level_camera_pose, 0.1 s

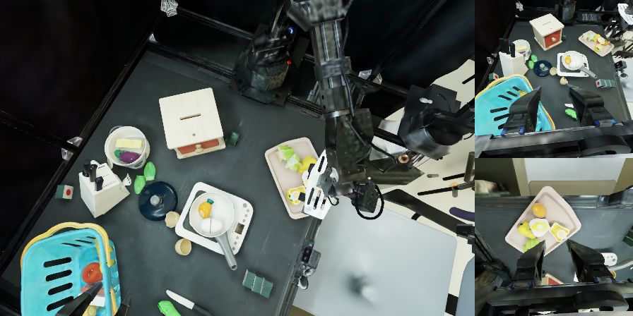R 179 613 89, 0 100 1, -39 1 -92, 44. L -230 487 -124, 22 62 75, 96 0 -28, 52. Camera 700, 0 96 27, 100 0 0
R545653272500600501461501408044 L443622219522562575596500472052

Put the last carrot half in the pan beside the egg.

R556654275500600500488500401044 L443622219522562575596499472052
